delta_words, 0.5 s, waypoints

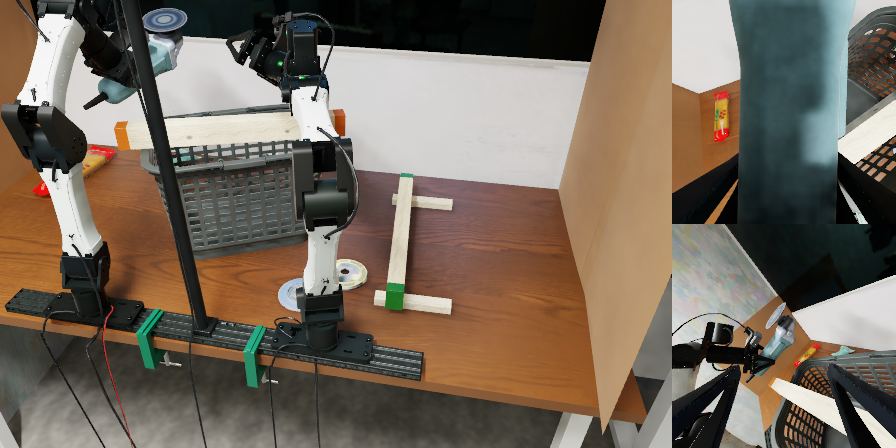R -188 357 1168, -76 -6 65, 49 61 63, 86. L -454 438 1214, 18 78 60, 88 15 -45, 56. Camera 853, 0 56 83, 100 -1 0

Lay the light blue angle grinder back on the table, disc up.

R right 9 down 23 away 8 tipaway 14 ccw 1 tipright 14 open 1 L left 97 down 3 away 16 tipaway 6 ccw 3 tipleft 3 close 40
